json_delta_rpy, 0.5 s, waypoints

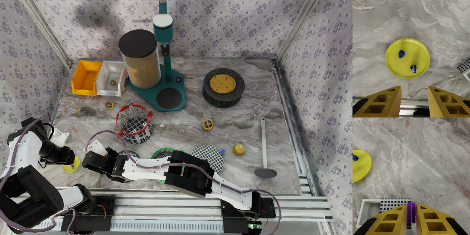R 190 282 44, 51 56 -65, 74 -67 0, 8. L 155 410 69, -1 -1 -100, 4 -100 1, 27. Camera -84 -49 877, 48 2 -88, 1 -100 -2

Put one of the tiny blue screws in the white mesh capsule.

{"right": {"grip": 0.00}, "left": {"position": {"x": 1.5, "y": 2.7, "z": -7.7}, "rotation": {"roll": -1.4, "pitch": -0.9, "yaw": 7.9}, "grip": 0.28}}
